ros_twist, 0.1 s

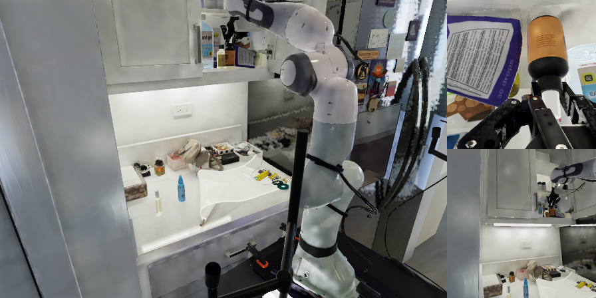R 662 -160 651, 65 -15 -75, 22 97 0, 27. Camera -361 667 678, 73 -56 -39, -61 -79 0

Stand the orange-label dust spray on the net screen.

twist: {linear: {x: -0.011, y: 0.000, z: -0.001}, angular: {x: 0.00, y: 0.00, z: 0.00}}
gripper: {position: 0.000}
